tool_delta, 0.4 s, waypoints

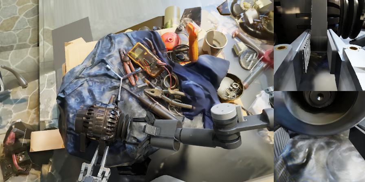R -22 724 142, -77 61 18, 23 0 97, 74. L -106 682 70, 21 25 94, 98 -5 -21, 18. Camera 750, 1 93 38, 100 -1 0

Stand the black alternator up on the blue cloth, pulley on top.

R506502467500486499500 L507529498494500475482
